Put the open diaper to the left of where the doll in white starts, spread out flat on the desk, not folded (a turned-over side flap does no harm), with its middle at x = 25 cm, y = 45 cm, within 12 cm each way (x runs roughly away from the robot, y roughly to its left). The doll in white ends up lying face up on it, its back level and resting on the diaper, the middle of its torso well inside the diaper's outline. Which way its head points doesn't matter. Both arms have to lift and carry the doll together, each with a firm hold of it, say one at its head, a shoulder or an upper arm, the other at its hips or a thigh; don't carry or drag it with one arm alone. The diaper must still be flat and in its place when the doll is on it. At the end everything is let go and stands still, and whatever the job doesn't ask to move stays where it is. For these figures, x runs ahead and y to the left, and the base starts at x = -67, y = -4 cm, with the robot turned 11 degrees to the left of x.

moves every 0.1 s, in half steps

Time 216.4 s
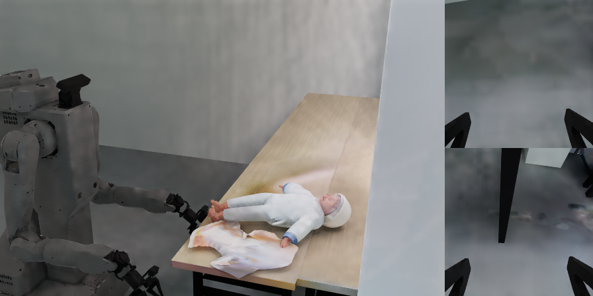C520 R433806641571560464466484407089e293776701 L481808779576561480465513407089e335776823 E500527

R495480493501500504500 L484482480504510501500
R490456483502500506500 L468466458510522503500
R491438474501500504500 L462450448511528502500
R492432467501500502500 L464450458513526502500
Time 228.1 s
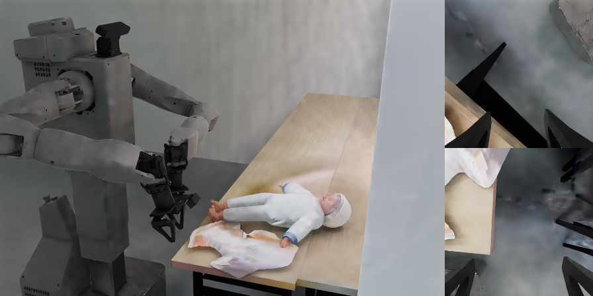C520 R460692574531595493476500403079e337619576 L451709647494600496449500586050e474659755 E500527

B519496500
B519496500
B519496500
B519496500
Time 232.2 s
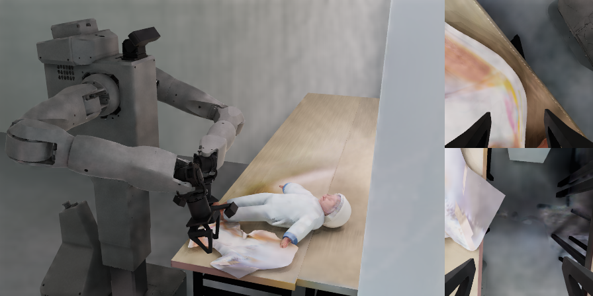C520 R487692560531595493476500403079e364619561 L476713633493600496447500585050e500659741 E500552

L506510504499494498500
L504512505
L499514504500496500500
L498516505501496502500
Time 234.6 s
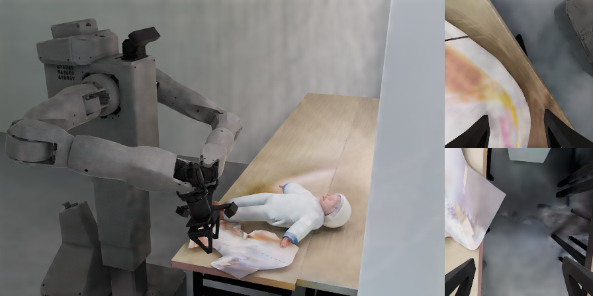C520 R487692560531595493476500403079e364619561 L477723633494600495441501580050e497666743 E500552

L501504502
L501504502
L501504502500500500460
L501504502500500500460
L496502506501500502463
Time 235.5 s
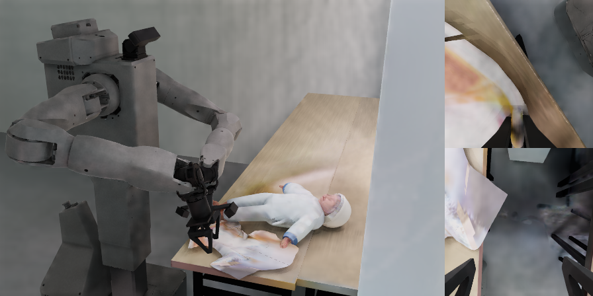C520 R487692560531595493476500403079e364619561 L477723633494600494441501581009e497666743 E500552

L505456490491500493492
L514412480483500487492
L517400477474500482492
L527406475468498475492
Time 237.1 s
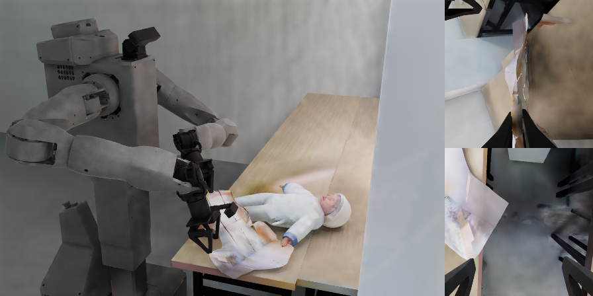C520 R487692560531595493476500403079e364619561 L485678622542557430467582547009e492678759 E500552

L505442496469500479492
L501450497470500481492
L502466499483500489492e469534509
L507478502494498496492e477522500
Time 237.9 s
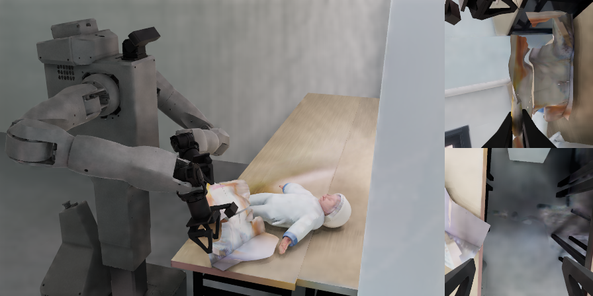C520 R487692560531595493476500403079e364619561 L485673622548542423476591534009e484688762 E500552

L502488499
L502490499
L502492499
L500496500
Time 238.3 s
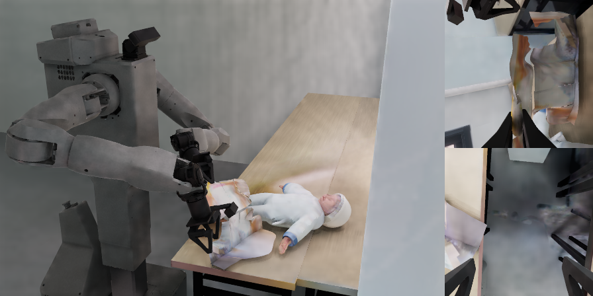C520 R487692560531595493476500403079e364619561 L486672621548541422476591533009e484687762 E500552

hold
hold
hold
hold
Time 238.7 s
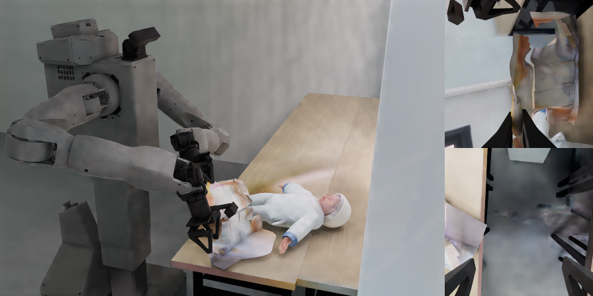C520 R487692560531595493476500403079e364619561 L486671621548541422476591533009e485687762 E500552

hold
L510470499495500498492
L520442497492500496492
L526422495490500495492e488508483
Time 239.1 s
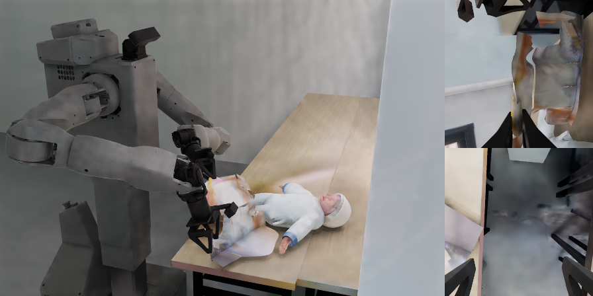C520 R487692560531595493476500403079e364619561 L488665621549538421477592531009e485687761 E500552

L525418493489500493492e481516477
L517428494488500496492
L506448494493504498492
L517436500492502496492e491504480
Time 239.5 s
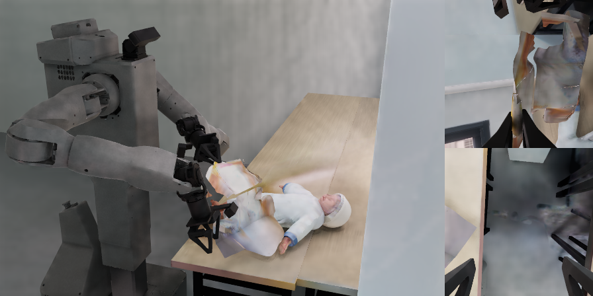C520 R487692560531595493476500403079e364619561 L493651620549532419480595525009e484687757 E500552

L525422504490500495492e488506477
L519408510490496497492
L510412516
L517396530499494498492
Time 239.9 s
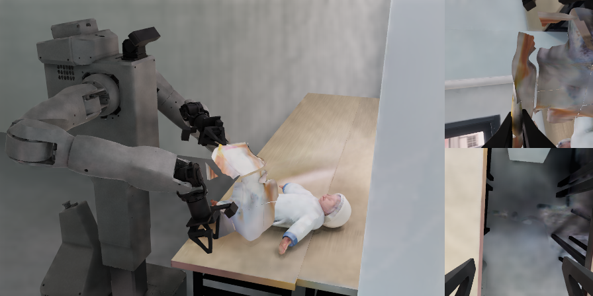C520 R487692560531595493476500403079e364619561 L496636623550529419479595522009e486685753 E500552

L531374544494490496492e528460471
L540406547496490495492e510482486
L541448543497492499492
L538486540503494503492
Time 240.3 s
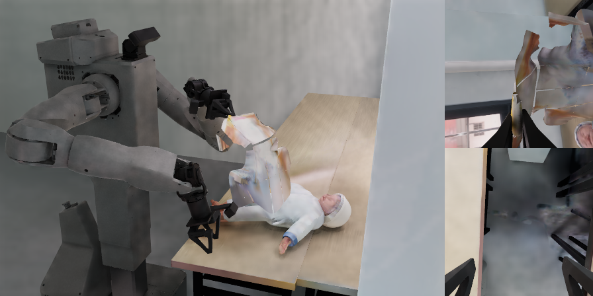C520 R487692560531595493476500403079e364619561 L503617632556526421480596517009e490679750 E500552

L532492529
L544492535501494497492e489516517
L552502539501494497492e484522521
L561508546500492500492
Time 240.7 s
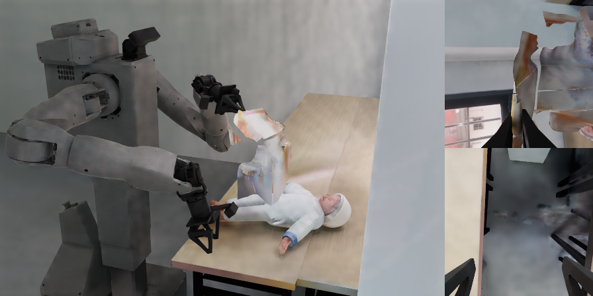C520 R487692559531595493476500403079e364619561 L513615639559525423480597516009e489681754 E500552

L538512529
L542512534503494501492
L555506542500494500492
L566508549502492499492
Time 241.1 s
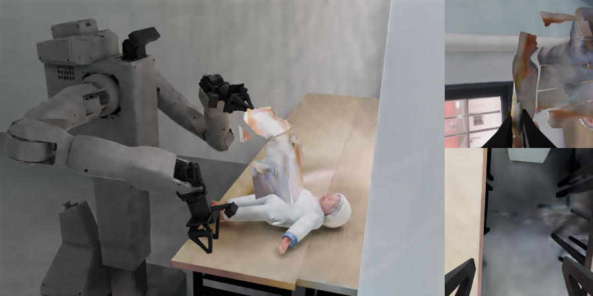C520 R487692559531595493476500403079e364619561 L521615646561525425480597515009e489682759 E500552

L549514536504494501492
L546514533503494501492
L552510539501494502492e496506529
L564508547500492500492
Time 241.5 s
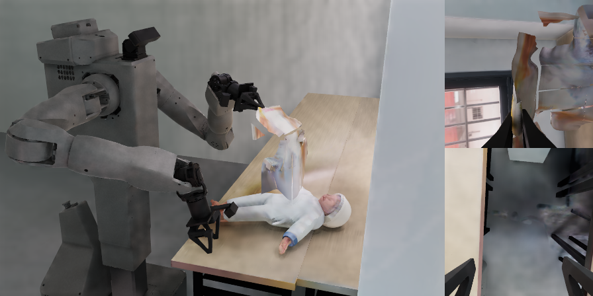C520 R487692559531595493476500403079e364619561 L530616653564525427479597514009e489682765 E500552

L549512536502492499492
L546514533503494501492
L552510539503494501492
L564508547503492501492
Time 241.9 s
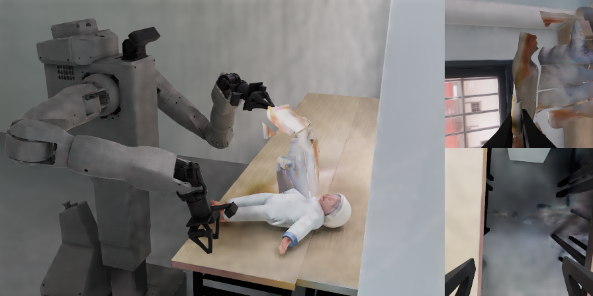C520 R487692559531595493476500403079e364619561 L539617660567526430478596514009e489683770 E500552

L549508538502492499492
L546510534502494499492
L550510539502494499492
L561512546503494501492
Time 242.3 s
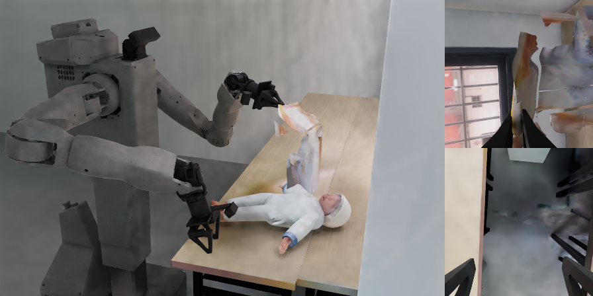C520 R487692559531595493476500403079e364619561 L549617667569525433478597513009e489682775 E500552

L550510539503494501492
L548508538501494502492
L550508539500494500492
L560512544503492501492
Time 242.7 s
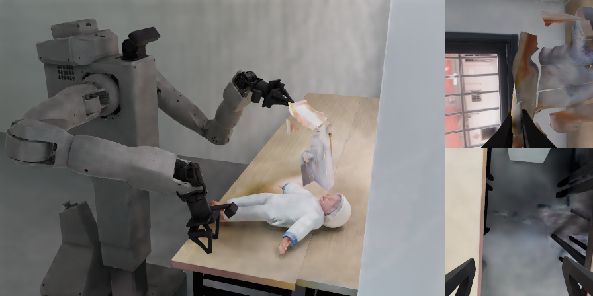C520 R487692559531595493476500403079e364619561 L558617674572525435477597512009e489682779 E500552

L547512536503492501492
L547508536502494499492
L550506539502494499492
L564508549501492502492
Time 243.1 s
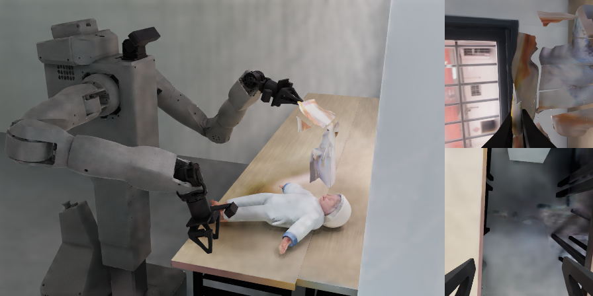C520 R487692559531595493476500403079e364619561 L568618681575526439476596512009e490681782 E500552

L548508538501494502492
L544508535502494499492
L549508538502494499492
L562510548503492501492
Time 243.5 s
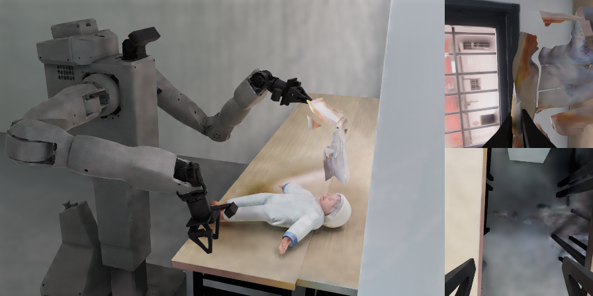C520 R487692559531595493476500403079e364619561 L577619688577526442476596511009e490680785 E500552

L548508538501494502492
L546504539502494499492
L550506539502494499492
L562508548500492500492
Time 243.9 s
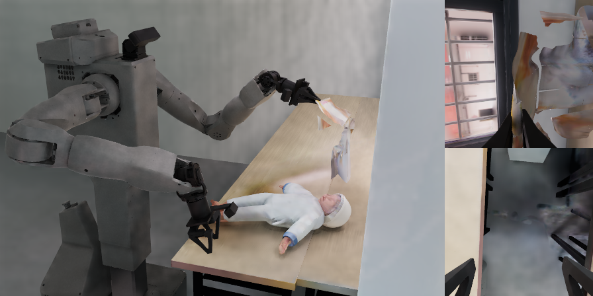C520 R487692559531595493476500403079e364619561 L587621695579526445475596510009e491679787 E500552

L546502539500494500492
L545500537502494499492e509482520
L550500539502494499492e511478519
L565500551502492499492
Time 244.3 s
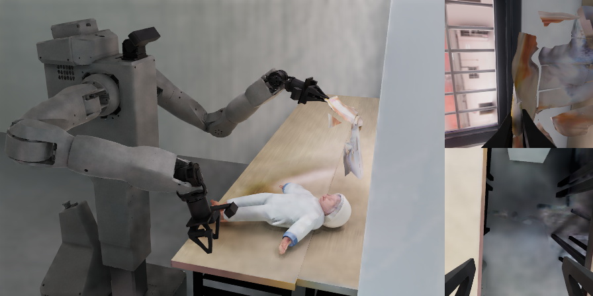C520 R487692559531595493476500403079e364619561 L596621703581526448475596509009e492676790 E500552

L545504537
L543500538500494500492
L550500539500494500492
L565500551500492500492
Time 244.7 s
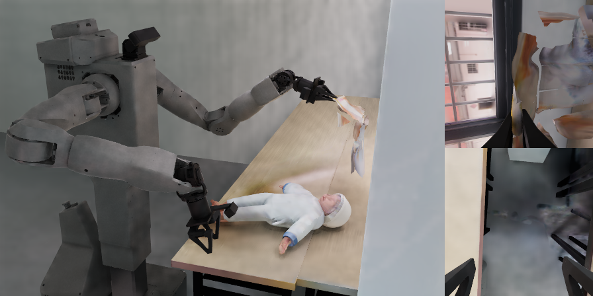C520 R487692559531595493476500403079e364619561 L606622710583526451474596508009e493674791 E500552

L546498541502494499492
L541498538502494499492
L548498540502494499492
L562502550500492500492
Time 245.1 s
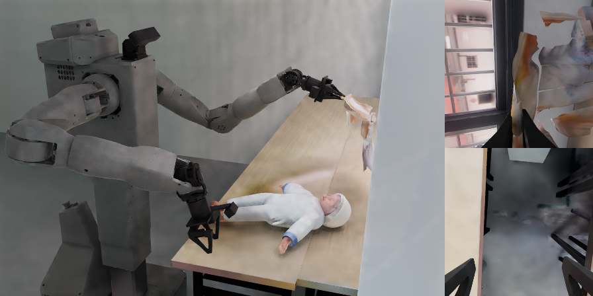C520 R487692559531595493476500403079e364619561 L613622716585527454474596508009e495672791 E500552

L546500539500494500492
L538510542502494499492
L540522545502494499492
L547534553502492499492
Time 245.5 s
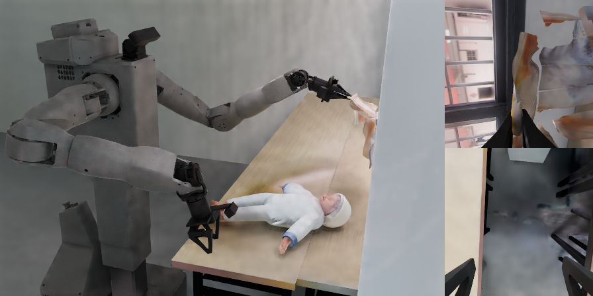C520 R487692559531595493476500403079e364619561 L622624723586526457474596506009e496670792 E500552

L521550548503494501492
L490564531
L471580521504498501492
L482564515
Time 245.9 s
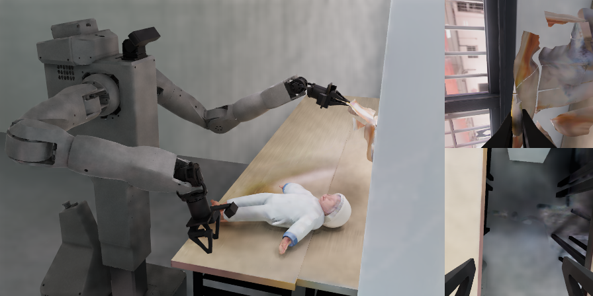C520 R487692559531595493476500403079e364619561 L622634730588526459474596506009e491675797 E500552

L471556515
L459546515
L445546519503500497492
L466546518e465518540
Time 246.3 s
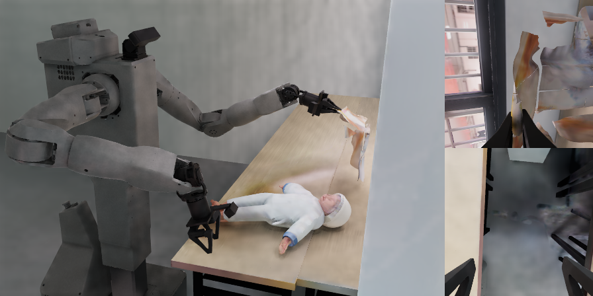C520 R487692559531595493476500403079e364619561 L614642731588525459475597507009e484680802 E500552

L459546517
L447534519
L431530516
L454532514
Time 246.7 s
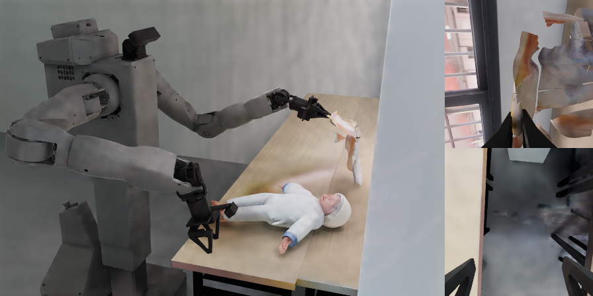C520 R487692559531595493476500403079e364619561 L604648734588525460476597507009e476685809 E500552

L454540514
L446538515503500501492
L432532518
L454538514
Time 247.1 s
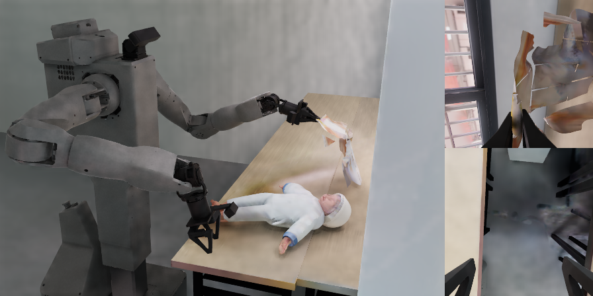C520 R487692559531595493476500403079e364619561 L594653736588525460476597508009e468688816 E500552

L455546512505498507492
L450546514505498507492
L437544514506500506492
L458540513505500507492
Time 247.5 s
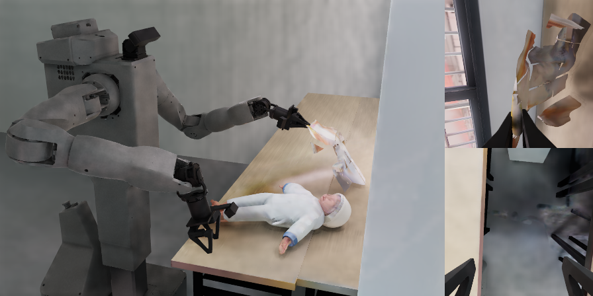C520 R487692559531595493476500403079e364619561 L584660738587529460473596510009e460690821 E500552

L462548512506500511492
L456550514505500513492
L446550515507500514492
L462544512507500513492
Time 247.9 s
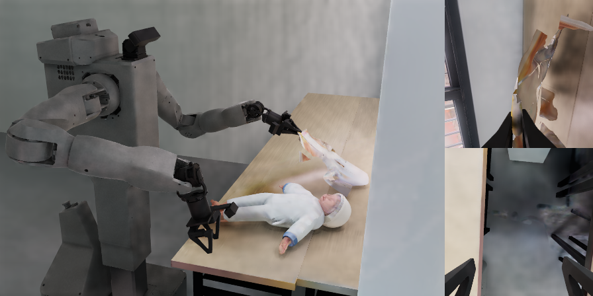C520 R487692559531595493476500403079e364619561 L577667740585536461466593512009e455691826 E500552

L464546511506500511492
L457554511505500513492
L447558512506500517492
L463550509505500513492e476488528
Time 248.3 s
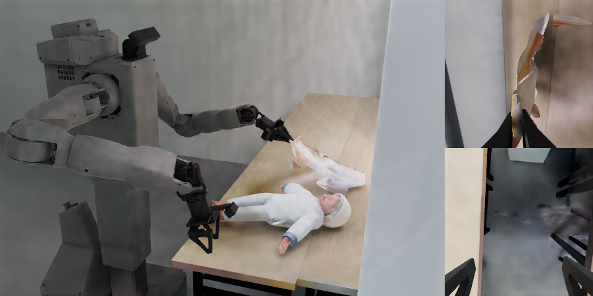C520 R487692559531595493476500403079e364619561 L568678742581546463457589515009e449691830 E500552

L465546508506500511492e478488527
L459548515507498513492
L447558512508500516492
L461550510507500513492
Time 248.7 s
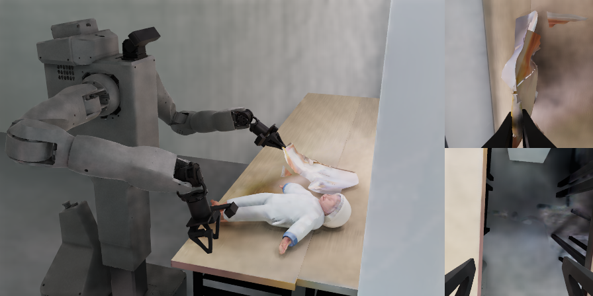C520 R487692559531595493476500403079e364619561 L561686743577553464450584518009e444690834 E500552

L464546511504500511492
L458550513505500513492
L450558514508500516492
L462550512507500513492
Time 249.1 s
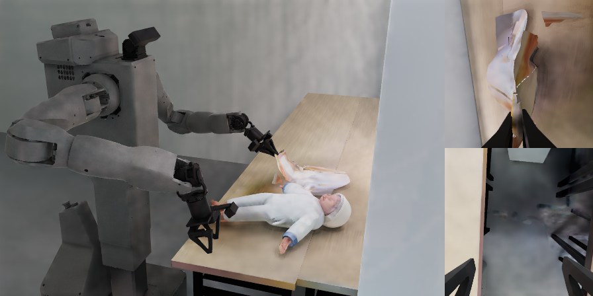C520 R487692559531595493476500403079e364619561 L553695745572561466443579520009e439689838 E500552

L467544514505500515492
L459552517507500521492
L463548515509500518492
L467550527509500518492
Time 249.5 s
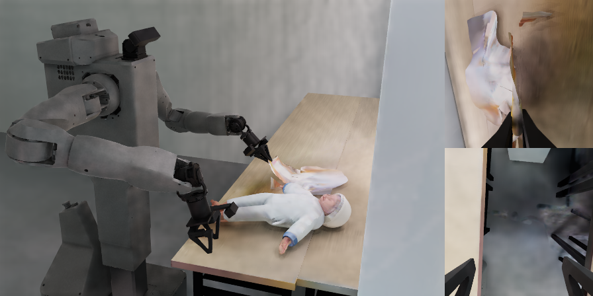C520 R487692559531595493476500403079e364619561 L547703748565569469434572523009e436687840 E500552

L468556535508500523492
L474544528508500516492
L484536533507500513492
L487532534507500513492
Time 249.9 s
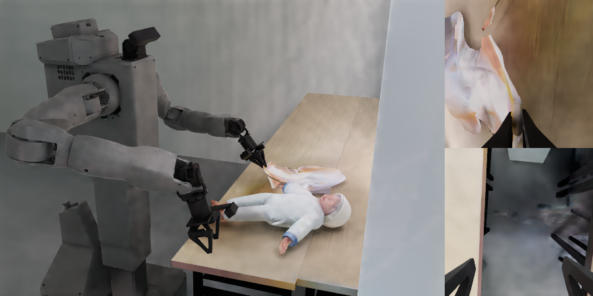C520 R487692559531595493476500403079e364619561 L542711752557577471427563525009e434685843 E500552

L486534537507500513492
L490526525505500509492
L490522519503500508492
L492518518503500508492
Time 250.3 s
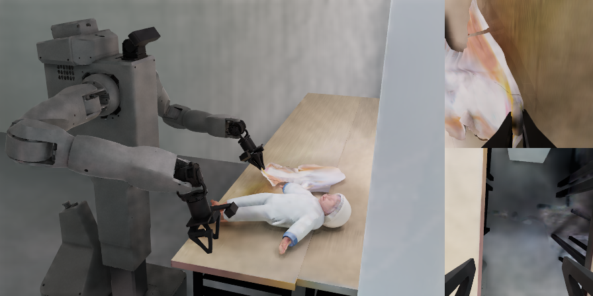C520 R487692559531595493476500403079e364619561 L541715756552581473423559526009e433684845 E500552

L491518522505500507492e499482515
L492518520505500507492e499482515
L493516517504500505492
L495516517504500505492
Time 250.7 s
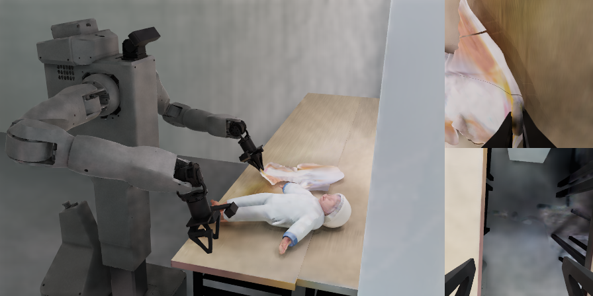C520 R487692559531595493476500403079e364619561 L540717759550583474422556527009e433682847 E500552

L491516516502502506492
L493514515502502506492
L494510513
L496506508
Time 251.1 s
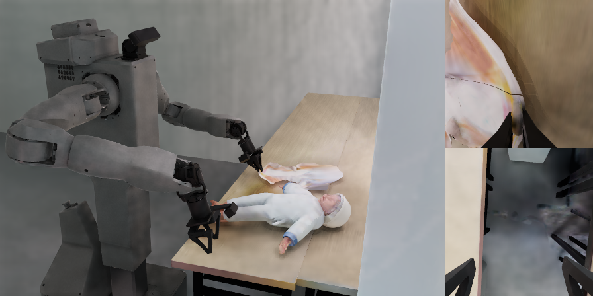C520 R487692559531595493476500403079e364619561 L539719761548584474420554528009e432681848 E500552

L498504505
L499502504
L499502504
hold
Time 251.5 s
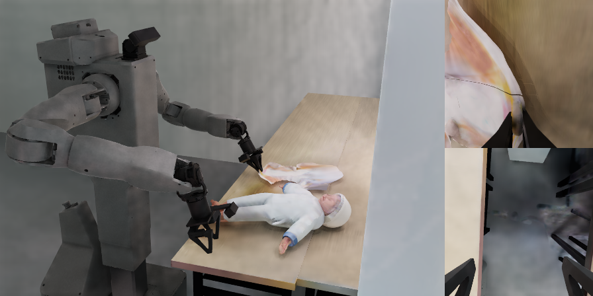C520 R487692559531595493476500403079e364619561 L539720761547584474420553528009e432681848 E500552

hold
hold
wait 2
L497500499500500500537
L497500499500500500537
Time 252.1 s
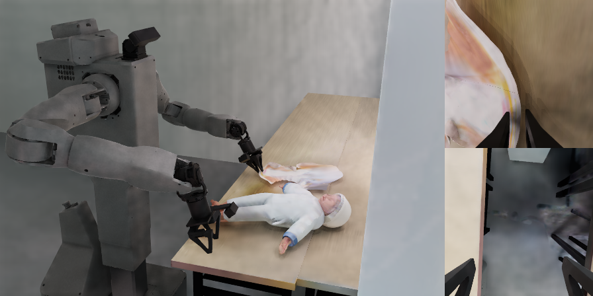C520 R487692559531595493476500403079e364619561 L538720762547585475420553528025e432681848 E500552

L500498500500500500530
L502496499500500500510
hold
hold
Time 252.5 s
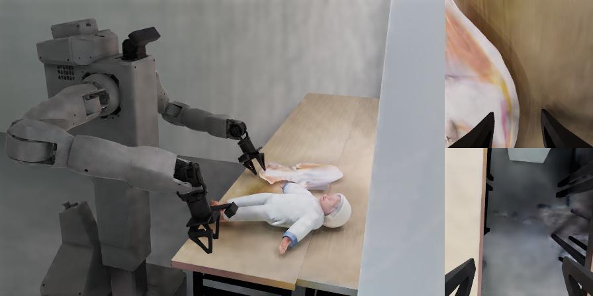C520 R487692559531595493476500403079e364619561 L538720762547585475420553529044e432681848 E500552

hold
R512498509 L491470503499498509512
R521498518 L482442509500496519512
R530500525 L484418510499496520507
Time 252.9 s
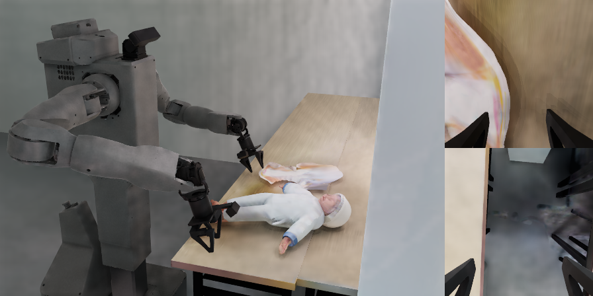C520 R489692561531595492476500403079e366619561 L534716763538589475414544527054e434679849 E500552

R525500523 L496428506499496509500
R528500524500494500500e528510501 L499446492498496513506
R517500513e517512500 L495470485498498518506
R523508522501492502500 L499456473496496525500
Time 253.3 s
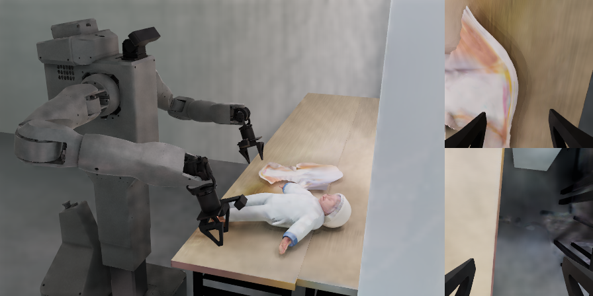C520 R495690565533594493478501402079e371619561 L533707762527593475409533525059e441675849 E500552

R526512531501484504500 L509452461496492529500
R535502534501478502500 L518452443496492536500e602486457
R545480531499476498500 L523456426494492543500e609472442
R552468528497476497500 L525456415494490549500e621470429
